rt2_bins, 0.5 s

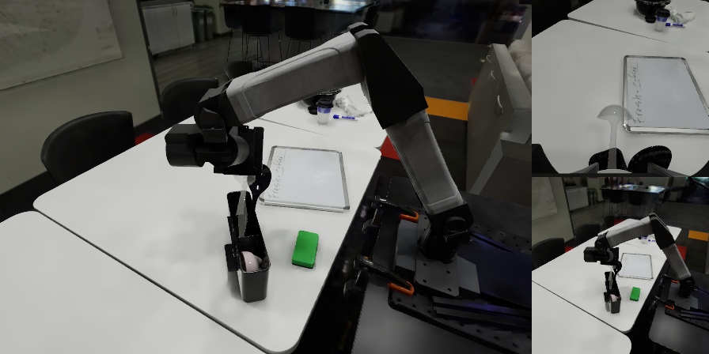R 429 20 221, 26 -83 -50, -95 -32 3, 50. Camera 152 490 591, 34 -74 -58, -90 -43 1

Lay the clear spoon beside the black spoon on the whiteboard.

0 120 114 176 133 115 129 224
